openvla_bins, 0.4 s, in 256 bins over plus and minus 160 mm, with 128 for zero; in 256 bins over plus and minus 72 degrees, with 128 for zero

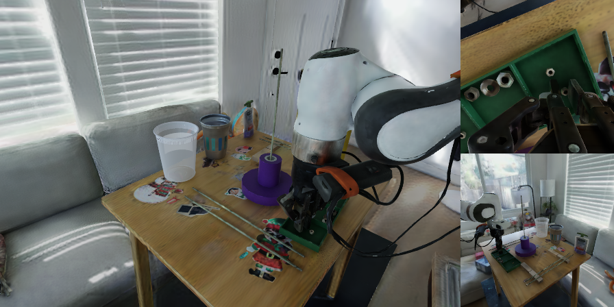R 153 149 571, -1 88 48, -90 21 -39, 17. Camera 424, 2 -88 -48

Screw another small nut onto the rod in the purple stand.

128 129 128 128 128 128 49
